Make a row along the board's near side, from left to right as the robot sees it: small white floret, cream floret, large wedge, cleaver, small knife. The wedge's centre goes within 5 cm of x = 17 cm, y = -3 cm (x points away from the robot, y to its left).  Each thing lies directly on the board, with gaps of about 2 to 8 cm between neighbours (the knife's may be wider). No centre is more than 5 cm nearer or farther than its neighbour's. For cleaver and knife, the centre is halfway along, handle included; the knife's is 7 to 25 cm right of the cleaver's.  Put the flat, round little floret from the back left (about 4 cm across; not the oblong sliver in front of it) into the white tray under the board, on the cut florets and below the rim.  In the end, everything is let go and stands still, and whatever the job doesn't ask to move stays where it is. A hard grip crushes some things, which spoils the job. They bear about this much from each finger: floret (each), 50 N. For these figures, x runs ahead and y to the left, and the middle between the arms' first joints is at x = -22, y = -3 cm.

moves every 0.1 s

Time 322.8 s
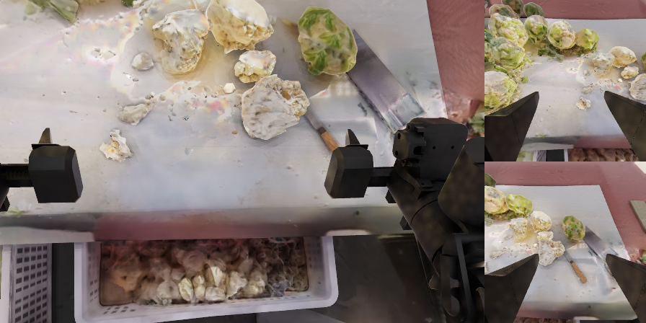C574 R565623294495562578600500506087 L451624289496561579600500504086

L501502502499500499500
L504508506496499497500
L507516512491497494500
L511525517486494491500
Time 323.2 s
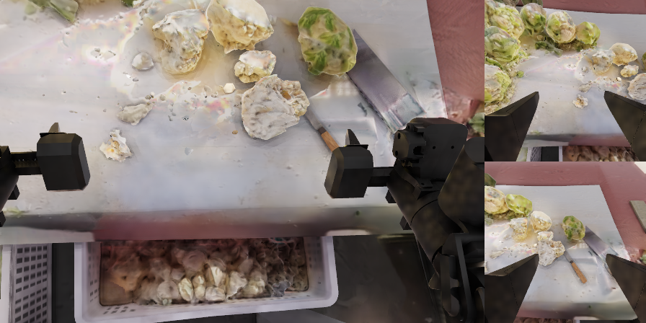C574 R565623294496563578600500506087 L453628293498568573600495508086

L514533521483493489500
L516541522480491489500
L519547522478489490500
L521551519476487491500
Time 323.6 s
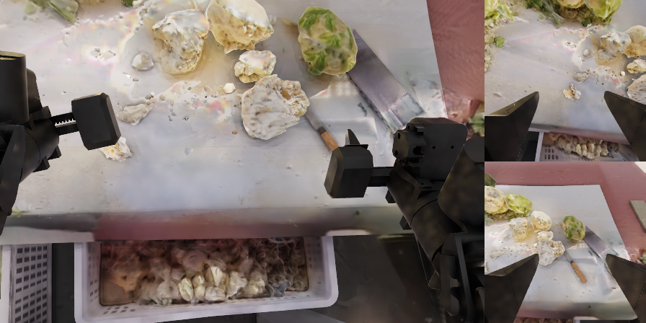C574 R565623294496563578600500506087 L460646301500586551596485525086

L522553515476487493500
L522553511478487495500
L520551507479487497500
L518547504481488499500
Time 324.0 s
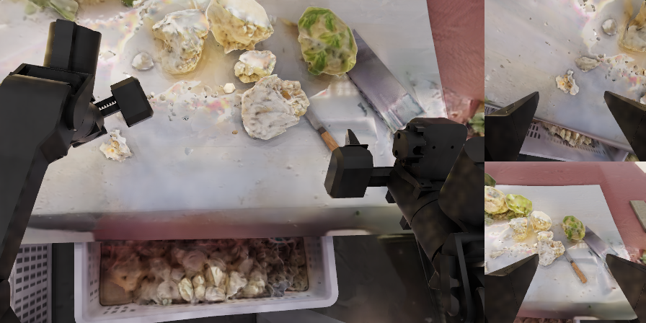C574 R565623294495563578600500506087 L468667305499598522588491546086

L515538501485490500500
L511529500489492501500
L507517500493495501500
L503506500497498501500
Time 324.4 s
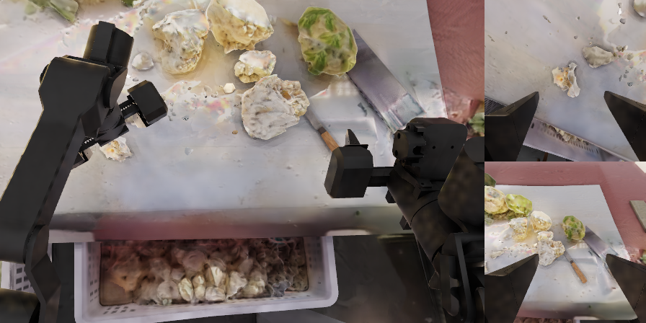C574 R565623294496563578600500506087 L472678305496600507583499556086

hold
hold
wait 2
L499506500500500500495
L499512500500500499495
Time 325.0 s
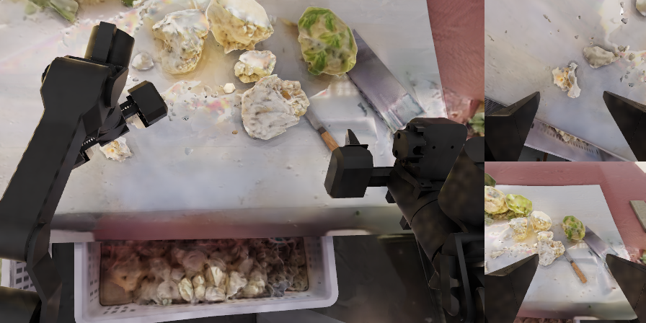C574 R565623294496563578600500506087 L471679305496600507583499556081

L499515499499500499492
L500512499499500500492
L500512500499500500492
L500513501500500500496
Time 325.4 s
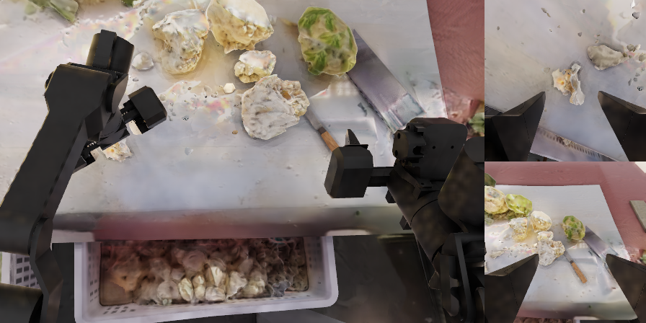C574 R565623294496563578600500506087 L471684305496600506583499556068

L500513501
L500511501
L500511501500500500508
L500508501
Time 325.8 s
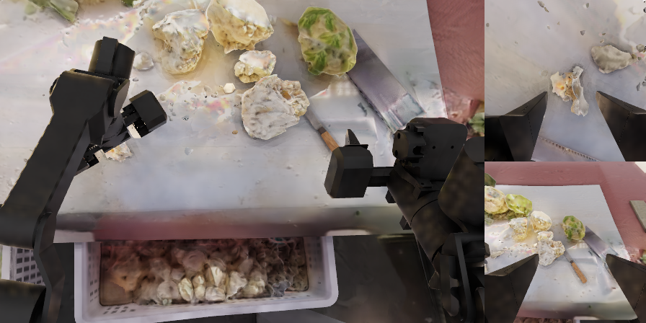C574 R565623294496563578600500506087 L471688305497600507583499556063

L500506500
L501505500
L500506500
L500505501
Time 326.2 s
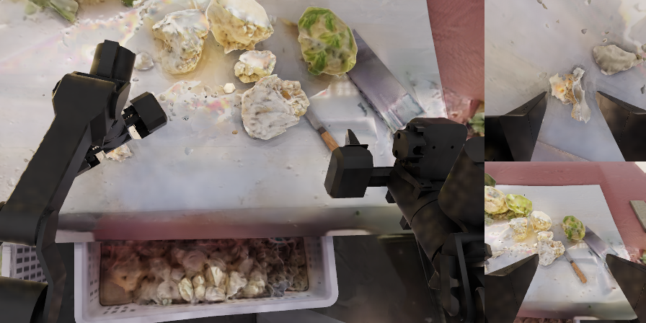C574 R565623294496563578600500506087 L471690305497600507583499556063

L500504500500500500495
L500501500500500500495
L500500500500500500492
L500500500500500500492
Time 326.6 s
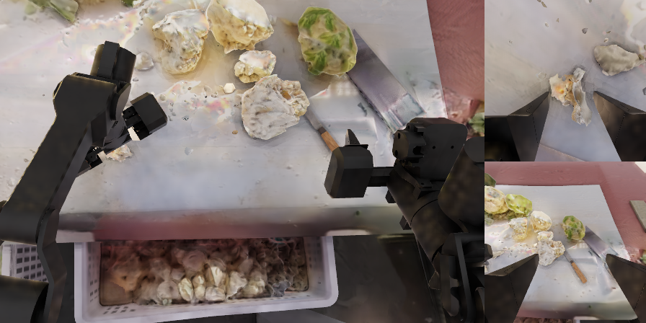C574 R565623294496563578600500506087 L471691305497600507583499556051

L500500500500500500492
L501500500500500500492
L500500500500500500492
L500500500500500500492
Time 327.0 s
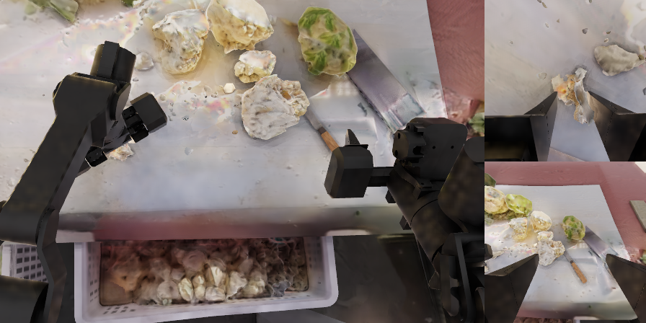C574 R565623294496563578600500506087 L471691306496600507583499556037

L500500500500500500492
L500500500500500500495
L500500500500500500492
L500501500500500500495
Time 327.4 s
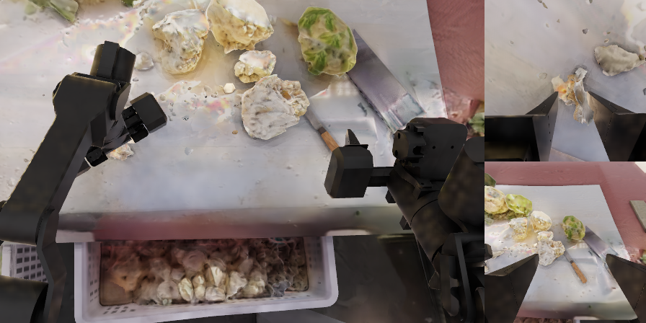C574 R565623294496563578600500506087 L471691305496600507583499556035

L500500500500500500495
L500494499500500500506
L500488500
L499485501
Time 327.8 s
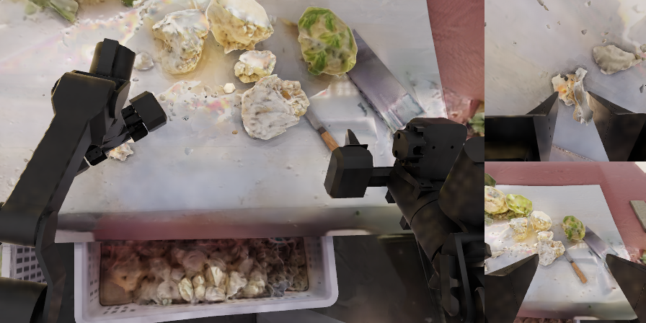C574 R565623294495563578600500506087 L471689305496600506583500556034

L500484500
L500489500
L500495500
hold
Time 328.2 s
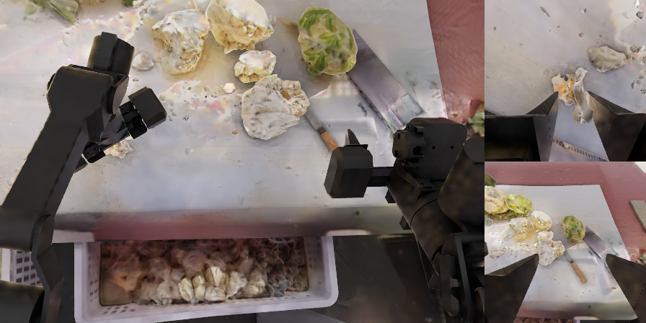C574 R565623294495563578600500506087 L471685305496600507583499556034

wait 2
L481500499
L438502494
L407503485
L420503483
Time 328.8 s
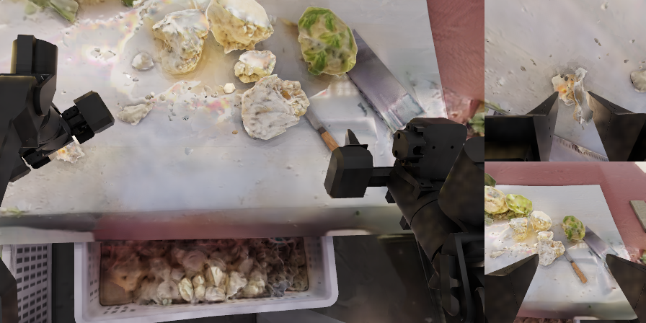C574 R565623294495563578600500506087 L446686301496600506583499556034

L464501490
L495500497
hold
hold
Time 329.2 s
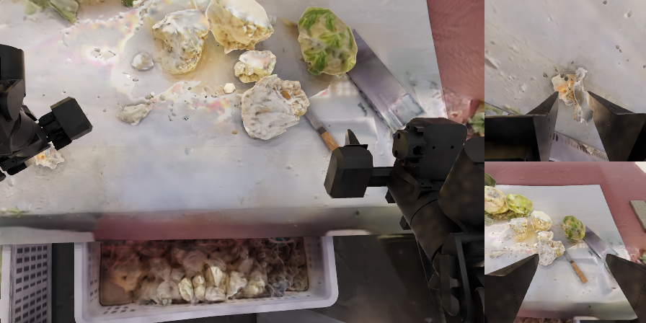C574 R565623294495563578600500506087 L441686299497600507583499556034

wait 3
L499506501
L500512501
L500510500
L499507499
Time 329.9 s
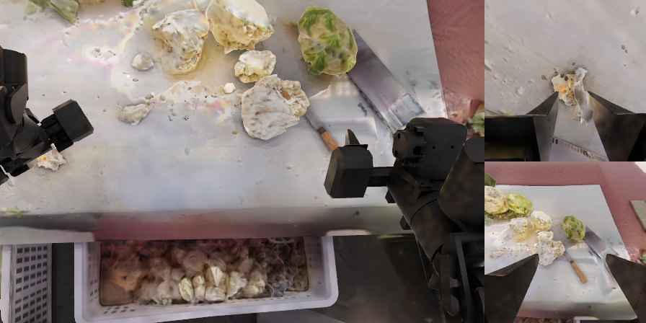C574 R565623294495563578600500506087 L441689300497600507583499556034

L500504500
L500505500
L501505500
L501504500499500500526
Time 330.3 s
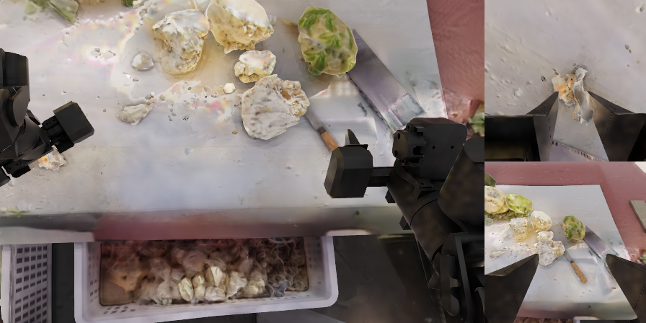C574 R565623294495563578600500506087 L441691300497600507583499556039

L500502500499500500526
L500501500500500501517
hold
hold
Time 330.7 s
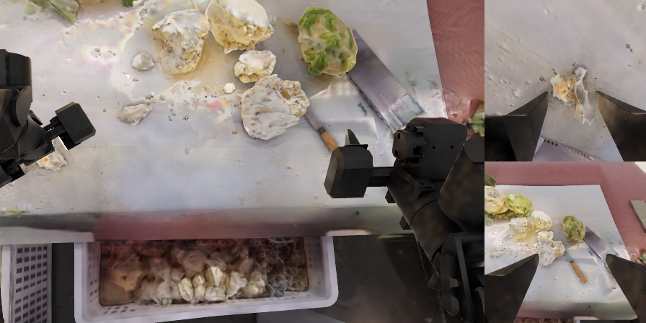C574 R565623294495563578600500506087 L442691300496600506583499556060

hold
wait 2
L500493500
L500488499
L500484499
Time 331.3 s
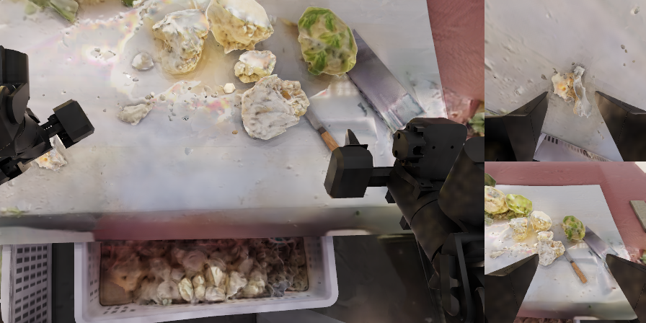C574 R565623294495563578600500506087 L441688299496600506583499556060

L499486499
L500486499
L501485499
L500485499
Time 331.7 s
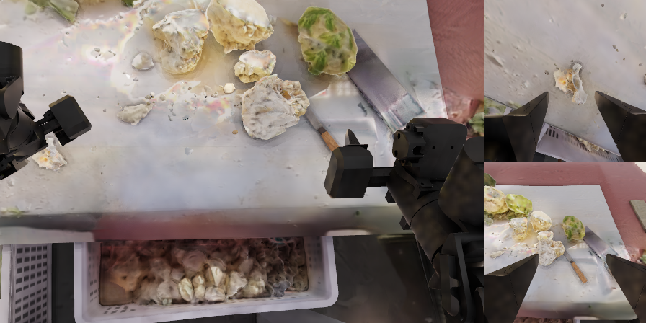C574 R565623294495563578600500506087 L442682299496600506583499556060

L500486499
L500486499
L500485499
L500485499
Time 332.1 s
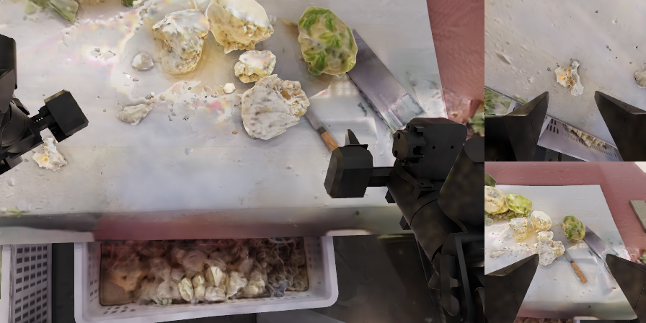C574 R565623294495563578600500506087 L442676299496600506583499556060

L500486499
L500491499
L500497500
hold
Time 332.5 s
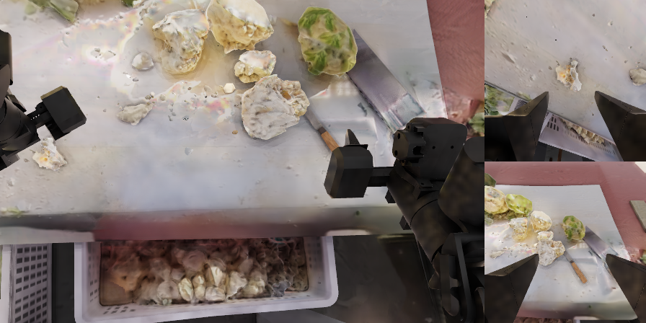C574 R565623294495563578600500506087 L442673299496600506583499556060

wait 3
L502501504501502499500
L507503514503508499500
L514505528507516498500
L522507540511524498500
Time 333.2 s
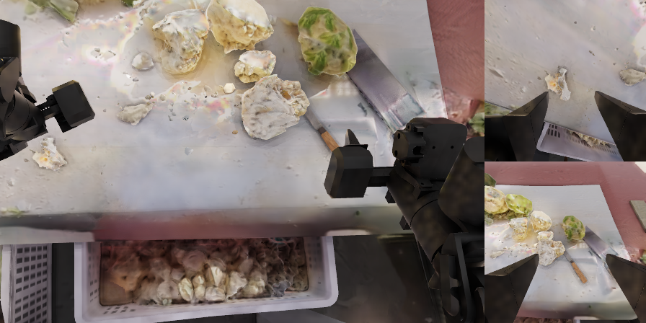C574 R565623294495563578600500506087 L445675306499599513590495543060

L528509548513530498500
L534510553515534499500
L539510555517536500500
L542509553519536502500
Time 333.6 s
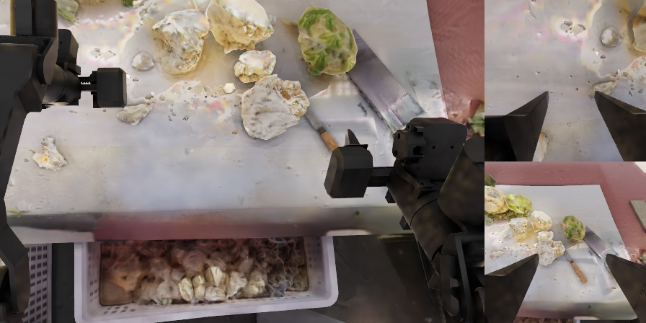C574 R565623294495563578600500506087 L459680327512594531599489495060

L542507548519535503500
L540506541518531503500
L535504533516527503500
L528504524512520503500
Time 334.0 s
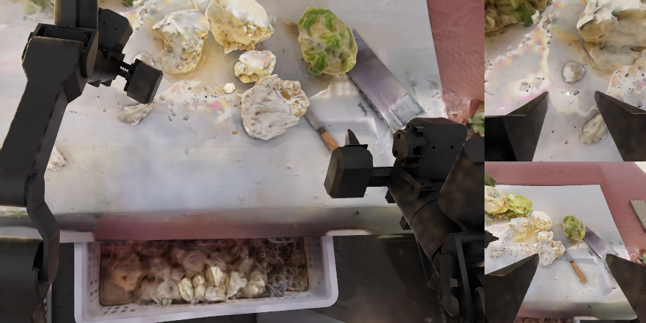C574 R565623294495563578600500506087 L474683343525586545589499454060

L516502514507512502500
L506501505503505501500
hold
hold
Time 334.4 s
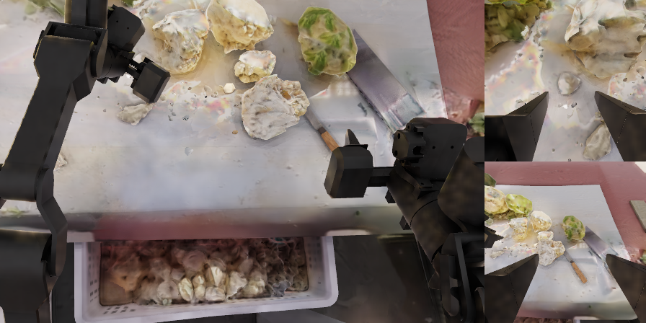C574 R565623294495563578600500506087 L477684345527584546585502447060

hold
hold
L501505503
L503510506
L502510507
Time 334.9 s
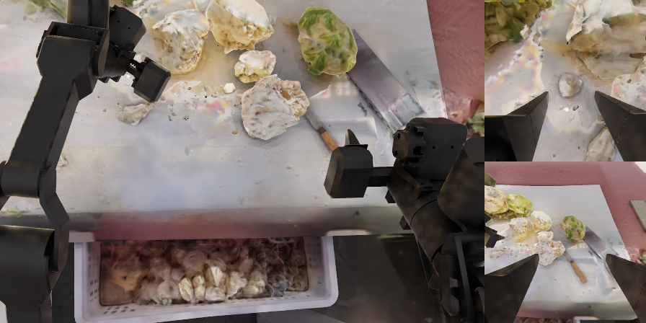C574 R565623294495563578600500506087 L477686346527584546585502447060

L504510507
L505510507
L505512507
L504512507
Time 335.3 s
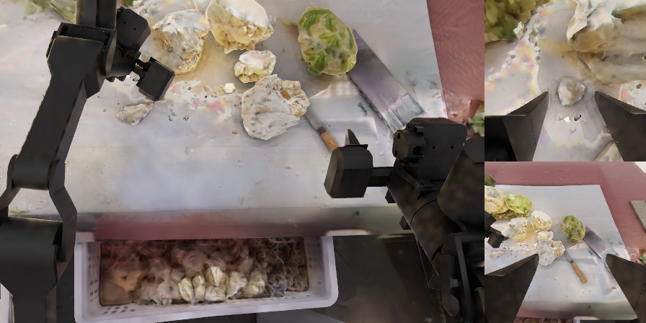C574 R565623294495563578600500506087 L479691349527584546585502447060

L503509506
L503507504
L503505503
L502504503
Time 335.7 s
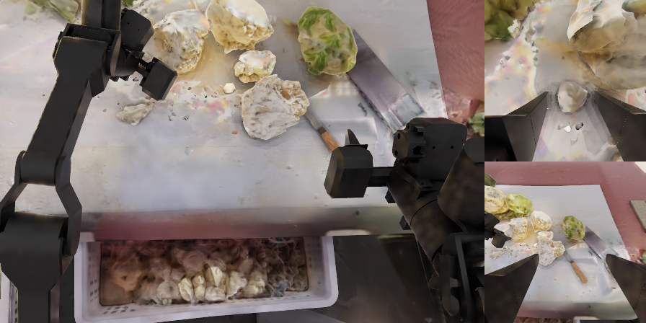C574 R565623294495563578600500506087 L480693350527584546585502447060

L502503503501500499500
L501502502500500499495
L500501501500500499495
L500501500500500500492
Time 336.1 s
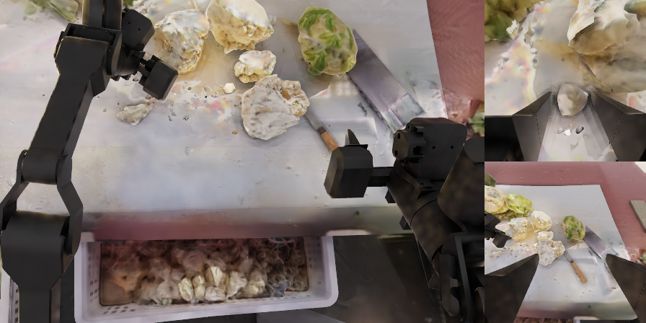C574 R565623294495563578600500506087 L480694351528584547585502447053

L500501500500499500492
L500501500500499500495
L501500500500500500492
L500501499500500500492
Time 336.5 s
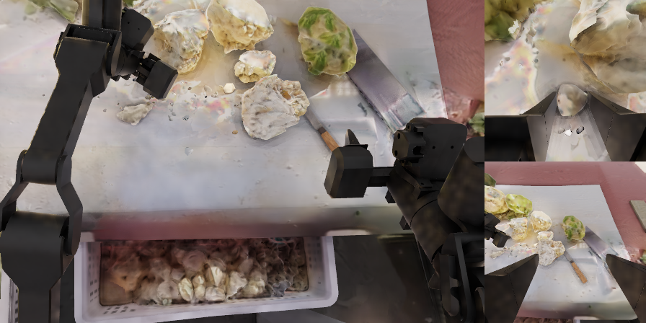C574 R565623294495563578600500506087 L480694351527584547585502448039

L500500500500500500492
L500500500500500500492
L500500500500500500495
L500500500500500500492
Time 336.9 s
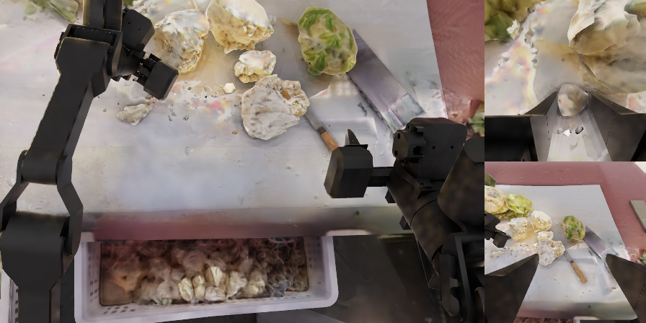C574 R565623294495563578600500506087 L480694351527584547585501448037

L500501500500500500495
L501500500500500500495
L497496496500500500506
L495492493
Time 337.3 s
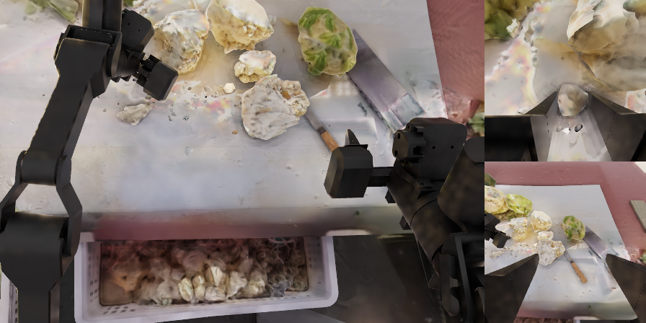C574 R565623294495563578600500506087 L480693350527584547585501448037

L493491491
L493489493
L493488492
L494489492
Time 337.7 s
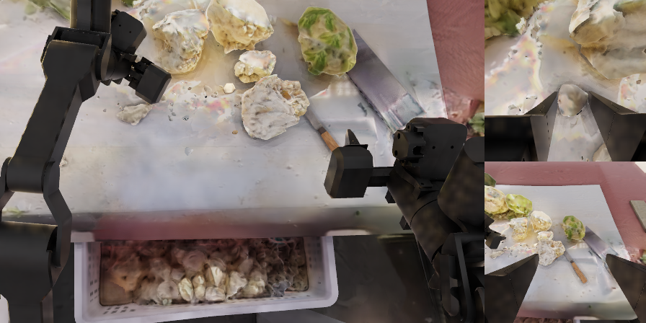C574 R565623294495563578600500506087 L477689347527584547585501448037

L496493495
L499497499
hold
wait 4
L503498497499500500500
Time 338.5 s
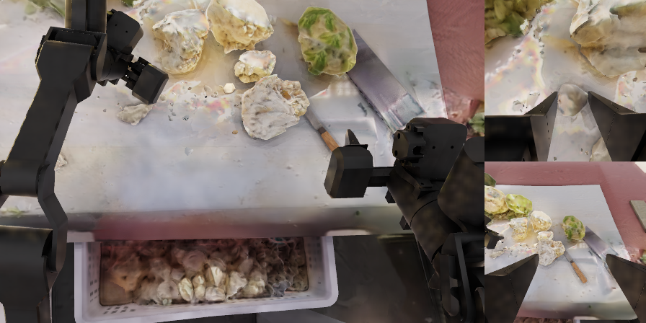C574 R565623294495563578600500506087 L476688346527584547585501448037

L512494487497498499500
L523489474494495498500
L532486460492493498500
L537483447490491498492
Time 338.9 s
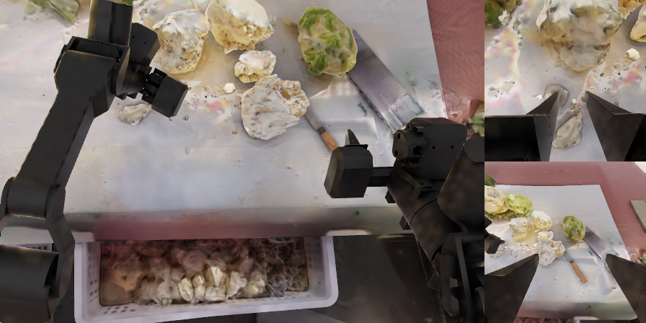C574 R565623294495563578600500506087 L486683334526587541589495454028

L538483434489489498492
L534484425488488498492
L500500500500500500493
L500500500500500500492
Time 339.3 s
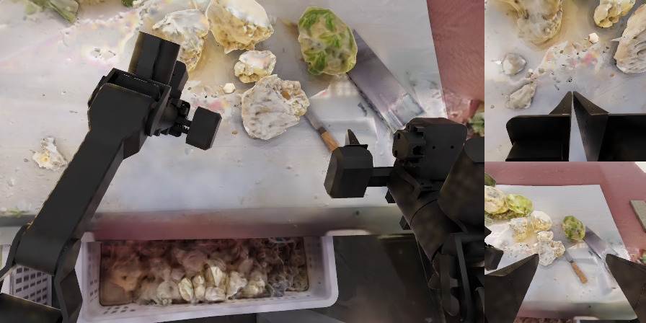C574 R565623294495563578600500506087 L495678320524590537592491462007

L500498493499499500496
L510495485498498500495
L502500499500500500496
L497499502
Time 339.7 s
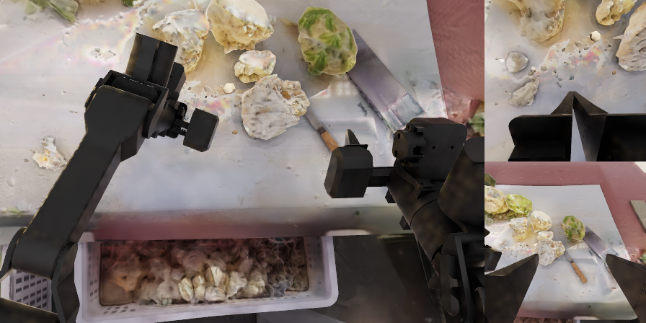C574 R565623294495563578600500506087 L496678317523591535593491464000

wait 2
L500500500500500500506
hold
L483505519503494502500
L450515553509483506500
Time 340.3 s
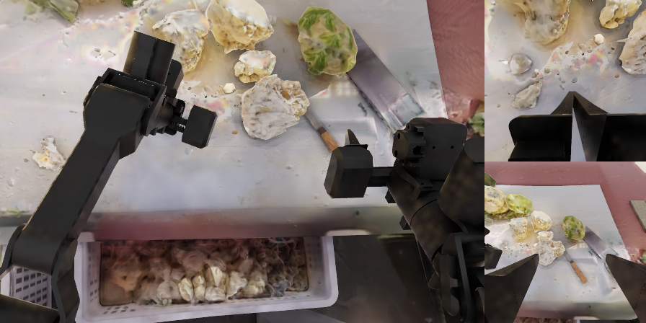C574 R565623294495563578600500506087 L492679322520590539595493468000

L438517560511479508500
L462510533507488505500
L493502507502497501500
L503500499
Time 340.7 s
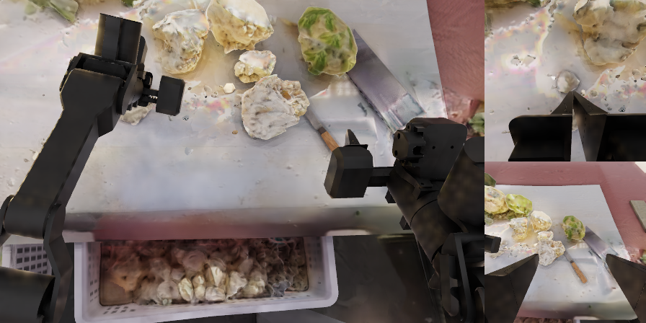C574 R565623294495563578600500506087 L479683333508587548598501482000

hold
hold
hold
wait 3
L501500500500501500540
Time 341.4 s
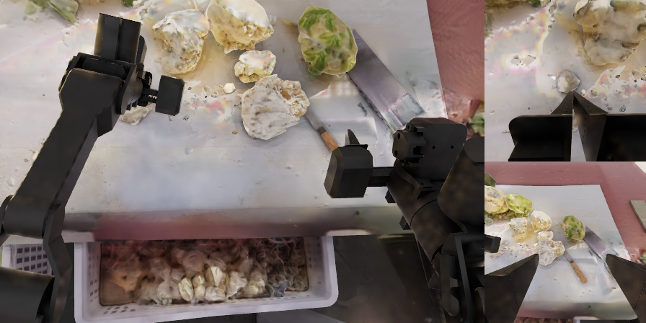C574 R565623294495563578600500506087 L479683333508587548598501483006

L500500501500500500540
L500500501500500500540
L500500500500500500527
L501501500500500500511
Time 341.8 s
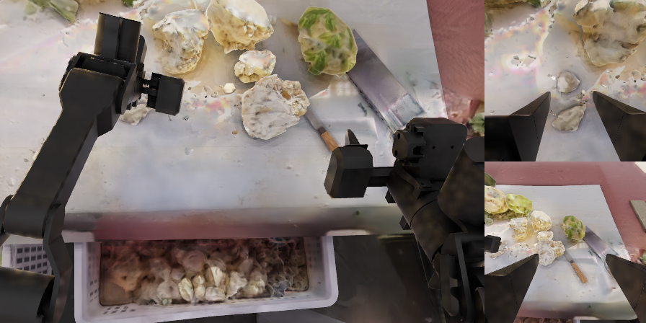C574 R565623294495563578600500506087 L479683333508587548598501482058

L500500500500500500505
hold
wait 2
L500504504
L499510507
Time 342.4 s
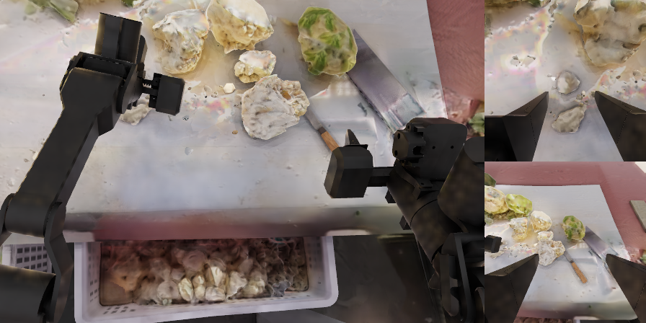C574 R565623294495563578600500506087 L479684334508587548598501483060

L499512508
L499512508
L501510508
L502510507
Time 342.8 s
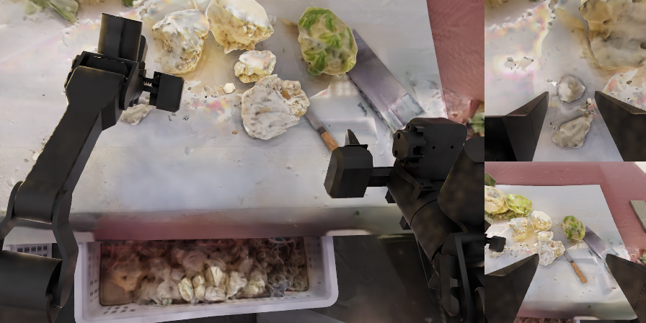C574 R565623294495563578600500506087 L478689337508587548599501483060

L502509506
L502509505
L500506504
L500505503
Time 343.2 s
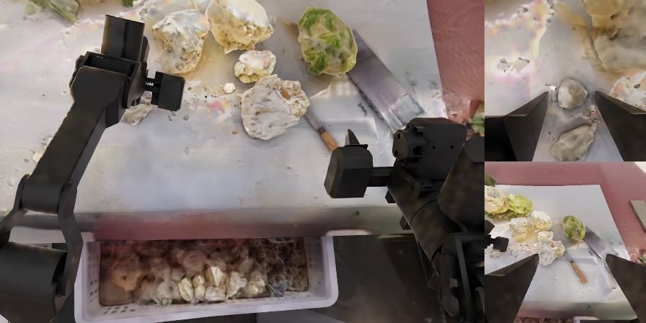C574 R565623294495563578600500506087 L479692339508587548599501483060

L500504503
L501504503
L501504503
L501503502501500500495
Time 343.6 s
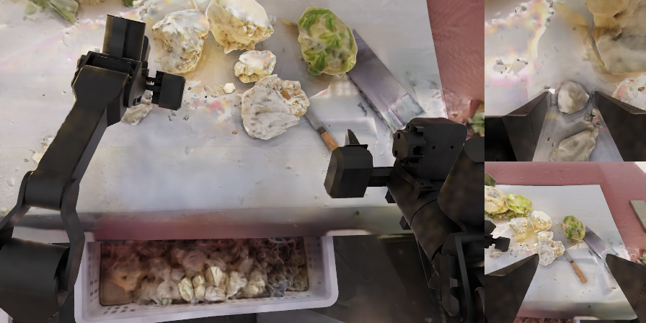C574 R565623294495563578600500506087 L479694340507587548599501483059

L500500500501500500495
L500501500500500500492
L500501500499500500492
L500500500500500500495
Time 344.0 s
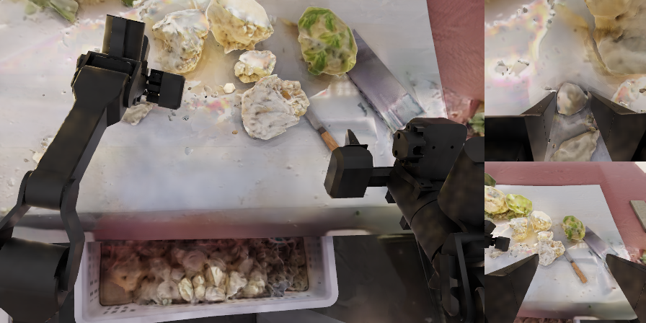C574 R565623294495563578600500506087 L479694340507587549599501483043

L500501499500500500492
L500500500500500500492
L501501500499500500492
L500500500500500500492
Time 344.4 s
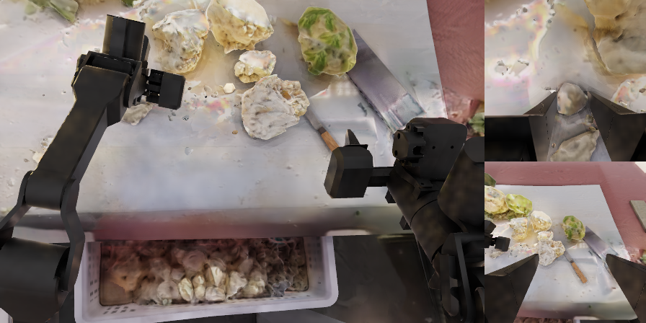C574 R565623294495563578600500506087 L479694340507587549599501483038

L500500500500500500495
L501500499500500500492
L500500500500500500495
L500500500500500500495
